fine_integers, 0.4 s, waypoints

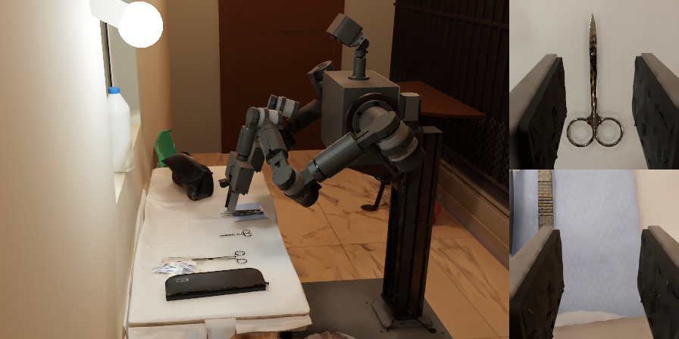R 360 -91 100, 29 0 -96, 0 -100 0, 26. L 429 118 103, 24 3 -97, 13 -99 0, 24. Camera 526 1775 833, -10 -93 -34, -99 10 0
35996,-9067,9966,31027,-20,4675,2637,42852,11831,10314,-30989,-1997,-3757,2436

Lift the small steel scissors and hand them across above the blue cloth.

35862,-8823,9846,31069,5,4624,2555,44088,12168,1172,-31233,-2338,-18,2446
